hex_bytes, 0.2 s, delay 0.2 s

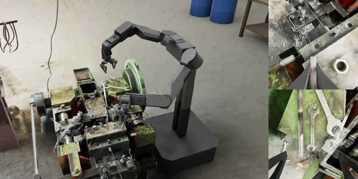R -216 1031 1816, 13 99 -11, -65 0 -76, 99. L -77 1116 1204, -11 79 -61, -97 3 22, 10. Camera 1155, 0 56 83, 100 0 0

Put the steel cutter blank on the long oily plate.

80080080080080080000480A8057FA809808807FFF
